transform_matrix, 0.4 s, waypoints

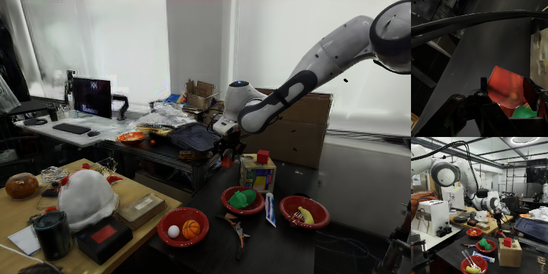R 792 -18 175, 23 -12 -97, -67 -74 -6, 47. Camera 247 611 586, 69 -63 -35, -67 -74 0
matrix: 0.709 -0.668 0.226 0.792 -0.659 -0.742 -0.122 -0.018 0.249 -0.062 -0.967 0.175; gripper: 0.047

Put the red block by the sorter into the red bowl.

matrix: 0.560 -0.821 0.114 0.625 -0.808 -0.571 -0.144 -0.064 0.183 -0.012 -0.983 0.215; gripper: 0.008
